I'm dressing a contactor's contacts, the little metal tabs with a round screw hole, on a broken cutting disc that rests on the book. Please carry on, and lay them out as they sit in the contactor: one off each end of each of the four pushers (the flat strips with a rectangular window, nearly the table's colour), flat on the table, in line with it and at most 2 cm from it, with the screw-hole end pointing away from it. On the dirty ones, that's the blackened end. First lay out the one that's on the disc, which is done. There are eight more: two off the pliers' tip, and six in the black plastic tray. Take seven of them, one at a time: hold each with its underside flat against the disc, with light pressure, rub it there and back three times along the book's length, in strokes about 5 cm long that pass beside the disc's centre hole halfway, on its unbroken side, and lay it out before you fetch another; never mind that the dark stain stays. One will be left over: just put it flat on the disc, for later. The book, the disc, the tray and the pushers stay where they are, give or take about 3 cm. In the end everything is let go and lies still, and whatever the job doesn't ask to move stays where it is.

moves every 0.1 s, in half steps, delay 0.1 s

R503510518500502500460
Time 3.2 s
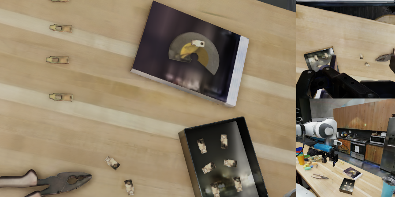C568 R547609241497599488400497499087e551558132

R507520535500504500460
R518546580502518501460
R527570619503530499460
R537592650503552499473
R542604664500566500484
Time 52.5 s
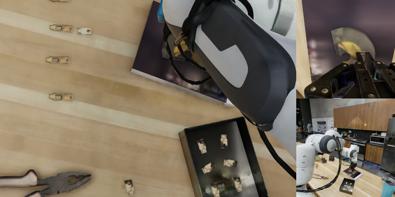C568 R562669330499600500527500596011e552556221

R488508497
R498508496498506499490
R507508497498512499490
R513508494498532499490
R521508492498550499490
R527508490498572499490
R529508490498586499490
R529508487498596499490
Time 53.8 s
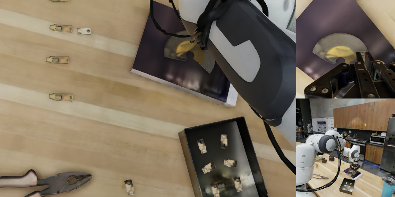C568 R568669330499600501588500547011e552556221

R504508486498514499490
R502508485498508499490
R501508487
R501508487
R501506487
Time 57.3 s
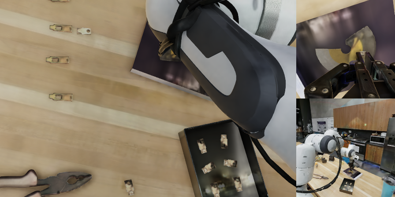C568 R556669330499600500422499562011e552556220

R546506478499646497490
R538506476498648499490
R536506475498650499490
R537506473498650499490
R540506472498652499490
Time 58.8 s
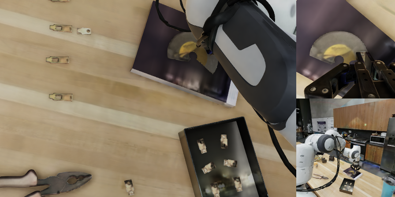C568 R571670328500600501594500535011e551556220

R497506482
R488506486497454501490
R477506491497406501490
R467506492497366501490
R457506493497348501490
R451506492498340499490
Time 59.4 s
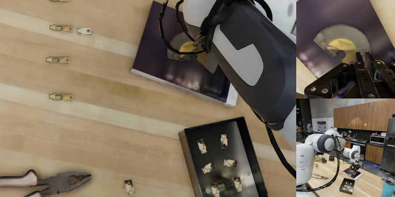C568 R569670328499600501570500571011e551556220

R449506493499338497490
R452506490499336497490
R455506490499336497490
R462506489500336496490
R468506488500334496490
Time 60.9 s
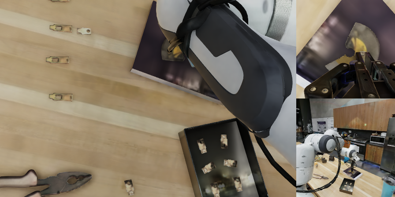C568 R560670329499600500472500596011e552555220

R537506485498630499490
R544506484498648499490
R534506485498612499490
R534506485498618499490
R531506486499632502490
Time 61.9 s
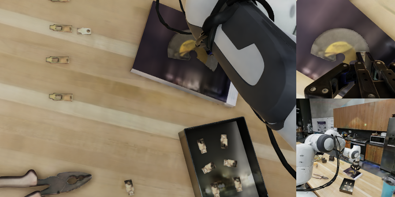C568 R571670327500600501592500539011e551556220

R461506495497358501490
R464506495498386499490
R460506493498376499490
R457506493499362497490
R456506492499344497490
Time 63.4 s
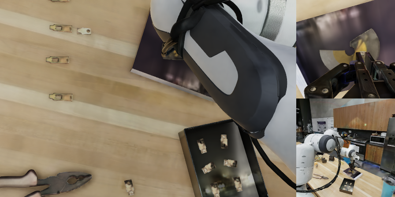C568 R556670329498600500411499546011e551555220

R523506485499602497490
R529506487498634496490
R534506485498648496490
R539506486498654496490
R541506485498658499490
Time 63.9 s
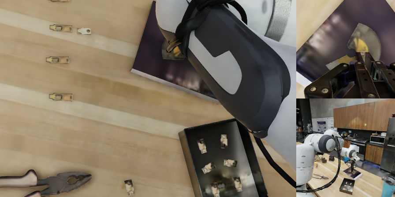C568 R560670329499600500461500592011e551555219

R544506484498658499490
R543506486497658501490
R541506485497658501490
R533506487497658501490
R529506487497658501490
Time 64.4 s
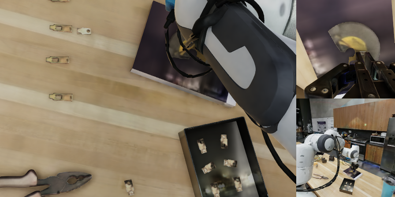C568 R568670328500600501560500580011e551555220

R518506490497610501490
R508506491497562501490
R502506492497526501490
R501506491497510501490
R500506493
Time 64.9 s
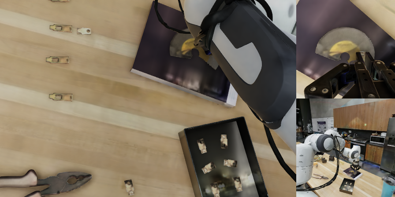C568 R570670327499600501593500536011e550556220

R500506493
R500506493
R500506493
R496506500498452499490
R491508507498408499490
R490508508498410499490
R485508514498390499490
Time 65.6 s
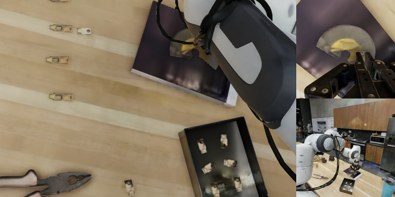C568 R570670327499600501580500561011e550556220

R479508520498370499490
R470508524499346497490
R467508525499340497490
R476508521499378495490
R475508518499376495490
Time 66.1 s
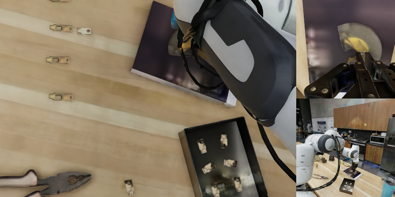C568 R564670330498600501508499600011e551556221

R474508517499364495490
R470508515499344495490
R470508512500340496490
R479508508499380497490
R482508508499378497490
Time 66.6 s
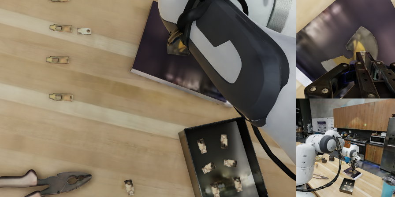C568 R559670332498600500435499576011e551557221

R483508506500364496490
R485508505500392496490
R492508505500432496490
R497508505499466495490
R500508504499482495490
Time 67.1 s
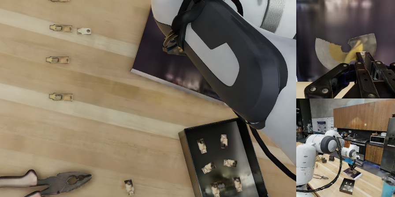C568 R556670332498600500403498525011e552557221

R501508505500488496490
R501508505499492497490
R502508504499492497490
R502508504499492497490
R499506486499502497490
R498504468499510497490
R498504457499516497490
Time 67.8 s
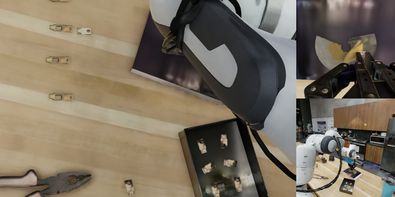C568 R556670332499600500403499523011e552556221

R497504447499520497490
R495504441499520497490
R495506441499518497490
R496504451499510497490
R496504460
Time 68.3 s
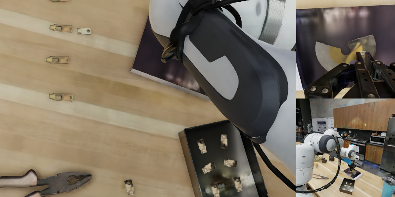C568 R556670328499600500406499534011e552555219

R496504467
R496504472
R497504473
R496504475
R496504475
R496504475
R490490473499504497490
R486474473499506497490
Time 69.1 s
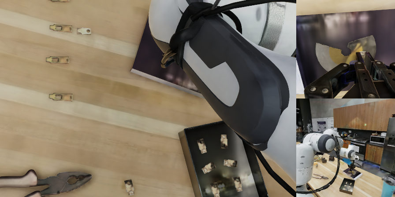C568 R556670327499600500406499535011e551554218

R441466467498526496490
R396460459498544496490
R351460458499570495490
R330460457500588493490
R331466456500602493490
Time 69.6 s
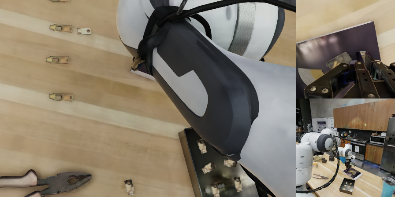C568 R541669324498600498419500559011e548554216

R343470458499608490490
R381484465499606490490
R413494474499600490490
R454504487500578493490
R484516495500560493490
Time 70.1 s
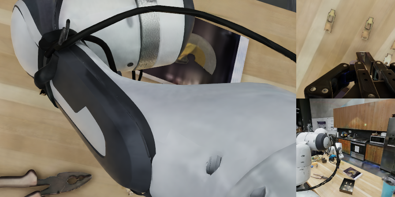C568 R511669317498600496474504597011e541554215

R503516502501534494490
R509512508503518495490
R508504510505506496490
R506496510505502496490
R504488509507500497490
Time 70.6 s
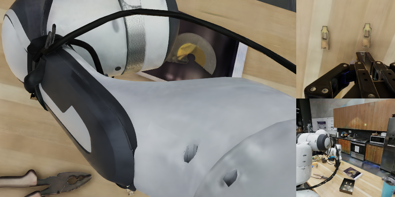C568 R510674316499600493494507600011e540555217

R503486511507500497490
R504486509507500497490
R504486509507500497490
R504486509507500497490
R503486507505498496490
R504488505
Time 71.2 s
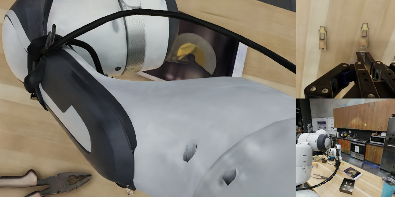C568 R510674317499600495495505600011e540555218

R502488501
R500488500
R498490499
R499492497
R499496497
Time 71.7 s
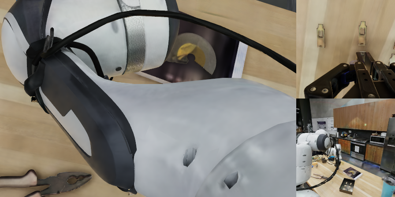C568 R511673318501600496494504600011e540555217

R500500496
R500502496
R500502496
R500502496
R501502494
R502502497
hold
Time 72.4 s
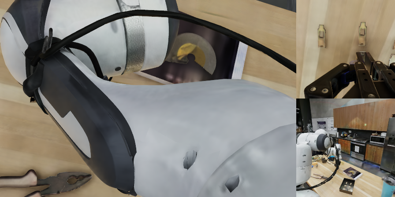C568 R511673318501600496494504600011e540555217

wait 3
R500506500
R500512500
R500514500
R502514501
R501512503502500501514
R500510504502500501511
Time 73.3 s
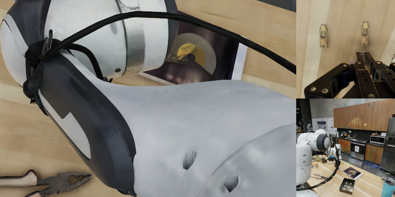C568 R511673317501600495494505600011e540555217

R499510506502500501511
R499508506
R499508506
R499508506
R499508506
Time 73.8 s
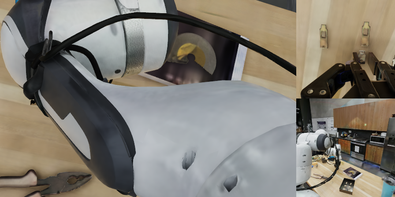C568 R511674317501600496494505600022e540555217

R500506504
hold
hold
hold
R502482501500498500509
R501462498500496500509
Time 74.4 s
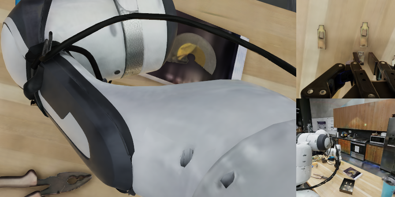C568 R511675317501600496494504600022e540555217

R510444476500482500509
R521426449500466500500
R539428407498444499500
R554440369498428499500
R564458341497410498500
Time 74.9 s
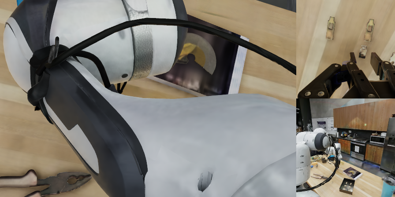C568 R513669314501600497478503597031e541552211

R567472328498400499500
R565478327500390500500
R565482332502384501500
R565484336504380500500
R563486342504380500500
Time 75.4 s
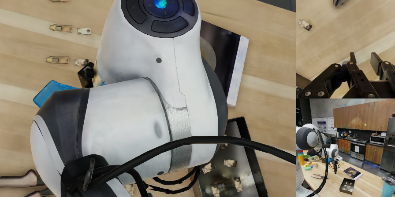C568 R524667287504600495423507563031e546545188

R554492362505386503500
R541498380505390503500
R524508412504402505500
R513516438504414505500
R501518463504434505500
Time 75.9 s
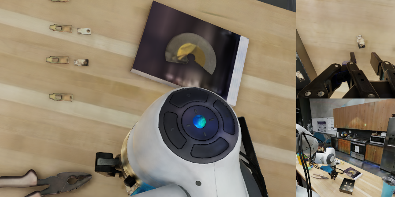C568 R534669266507600499400507500031e552545166

R496516479502450504500
R494510490502468504500
R494506494502482504500
R495502497502490504500
R495502497502492504500
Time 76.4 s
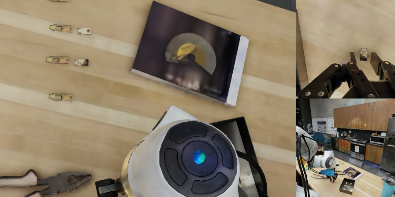C568 R534673263507600501403507477031e554545164

R495500497500494504500
R495498497500494504500
R495496497500494504500
R494496499500494504500
R494496499500494504500
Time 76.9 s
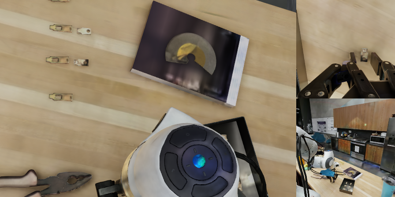C568 R534673263506600502403507476031e554545164

R494496499
R496496500
R498496499
R498496499
R500496500
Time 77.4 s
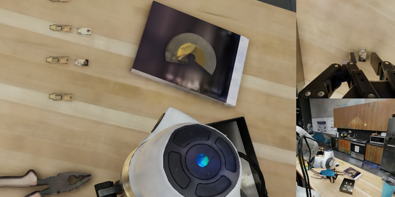C568 R534673263505600502404505473031e555545164

R500496500
R500496500
R500496500
R500496500
R501496498
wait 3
R500502496
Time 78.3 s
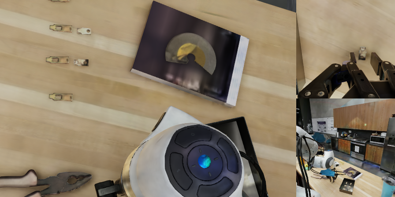C568 R534673263505600502404505473031e556545164

R500502496
R500502496
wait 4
R500502500
R501508498
R501514498
R501518498
R501520503
R500522507
R499522509
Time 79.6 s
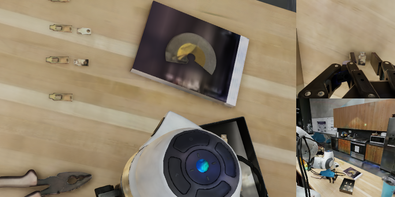C568 R534674261505600501404505473031e556545164

R501526510
R500528512
R502530513
R503532511500502500490
R503532511500502500490e488494540
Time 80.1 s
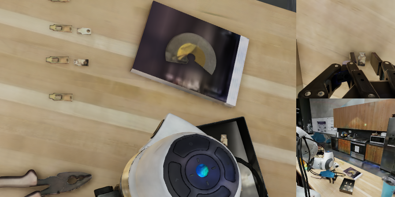C568 R534675261504600502404505473031e556545164

R503532511500502500483
R505536508498502499492
R504534505498502499491e487494541
R504536505
R504536505
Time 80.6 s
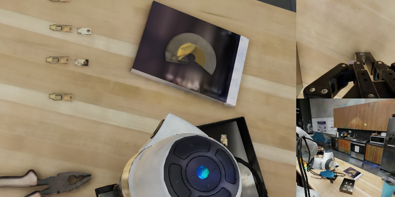C568 R533675262504600503404505473013e556545163

R504536505
R505536503497502498487
R504536505497502498487
R505536503497502498488
R505536503
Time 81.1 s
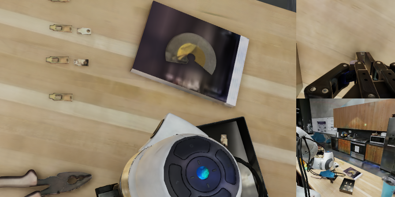C568 R533675262504600503404505473011e556545163

R505536503
R505536503
R505536503
R505536503
R505536503
R505536503
R505534503
R505532503
R505532503
R500500500500500500490
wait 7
R501482503
R501466503
R513442540500508500490
R527422576499512502490
R544430626499522502490
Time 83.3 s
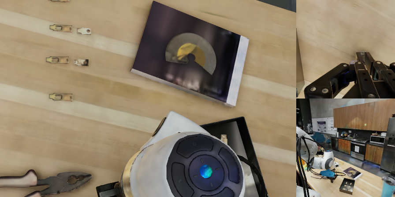C568 R534671265504600505403505475011e555545165

R557450659496526502490
R562482678492532502490
R562508690487534502490
R561522699485534502490
R559526702486534501490
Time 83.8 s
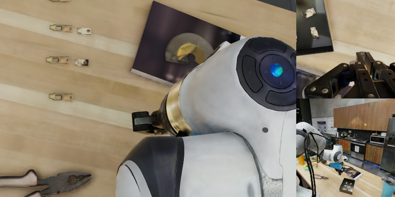C568 R544661288501600506400502492011e553544177

R556524696487530502490
R552522687488528500490
R541518654490522501490
R531516628491516499490
R517522589493510500490
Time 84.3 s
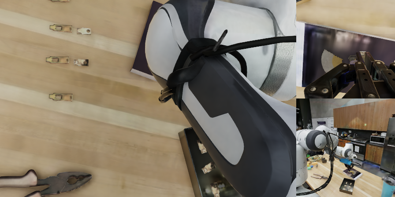C568 R555663318500600503401500510011e549549206

R506526560493506500490
R498530534495504501490
R495530520495502501490
R494528515
R495526516
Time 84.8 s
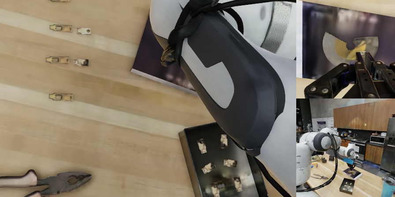C568 R557666326500600501401500513011e548553215

R495526516
R495526516
R495528516
R495526516
R495526516
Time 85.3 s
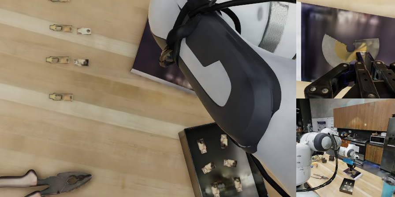C568 R557667325500600500401500514011e548553216

R495526516
R495524516
R494522515
R494520515
R494520515
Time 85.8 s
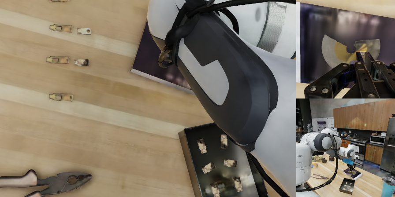C568 R557668326500600500401500514011e547554216

R494520515
R494520515
R495518513
R495512513
R497508510
R497508505
R497508501
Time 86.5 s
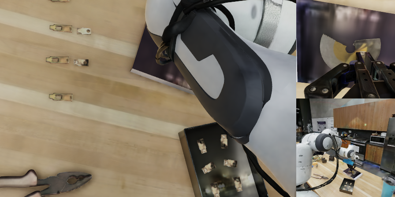C568 R557669328500600501401500514011e547555218

R498508499
R499508497
R499508497
R505508499498546499490
R511508502497592501490
R518508501497634501490
R524508498496652500490
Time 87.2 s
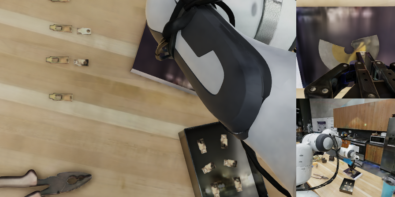C568 R557669329499600501411498546011e547555219

R531508495495660497490
R535508493494664499490
R540508491494666499490
R545508487493666500490
R549508485493666500490
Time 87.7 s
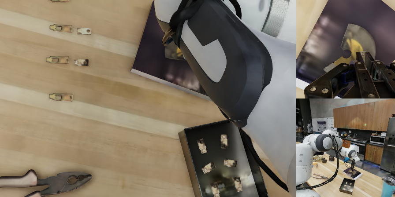C568 R561669330499600503482497598011e546556220

R551508484493666500490
R548508482493666500490
R543508482493664500490
R535508481493650500490
R527508481493634500490
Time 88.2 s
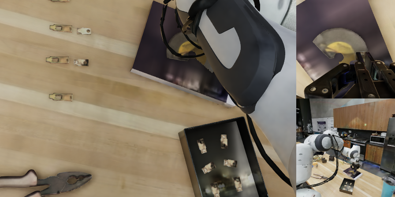C568 R569669330499600503577499564011e545557222

R512508484491542499490
R497508486492454498490
R485508491492386498490
R478508494495354497490
R474508494495346497490
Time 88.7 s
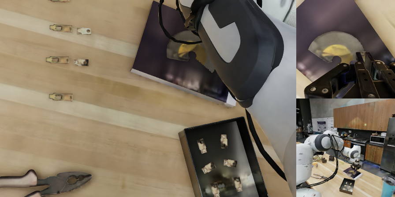C568 R569669331498600503570500571011e544558223

R483508490494384494490
R479508488494378494490
R473508486495366492490
R466508487495344492490
R465508484495340492490
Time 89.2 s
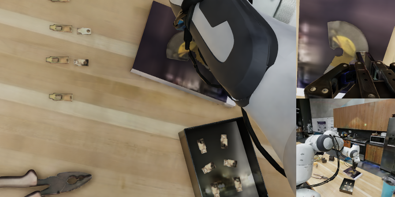C568 R564669334498600502491498600011e545558223

R475508480496380495490
R477508477496378495490
R480508474497370493490
R485508475497394493490
R486508473497384493490
